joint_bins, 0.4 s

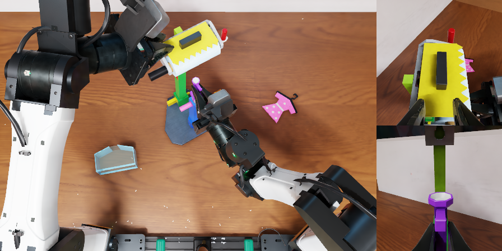R joints 43 96 30 72 12 -2, 356 18 239, 86 50 11, 50 -87 -1, 9. L joints -10 89 110 -62 41 31, 354 82 424, 48 -72 -50, -85 -53 -4, 23. Camera 29 36 909, 33 0 -94, 0 -100 0

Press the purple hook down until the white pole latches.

128 128 128 128 128 129 20 128 128 128 128 128 128 63
